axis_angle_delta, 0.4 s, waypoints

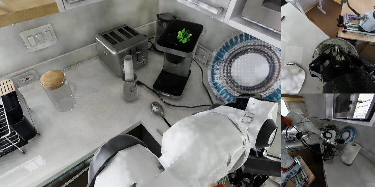R 372 -332 92, -53 -14 -84, -19 98 -4, 31. Camera 92 -54 802, 62 23 -75, 35 -94 0

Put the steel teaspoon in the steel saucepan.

position: -1.5 0.3 -1.1; rotation: -0.02 -0.51 -0.86 2.1; gripper: 0.5
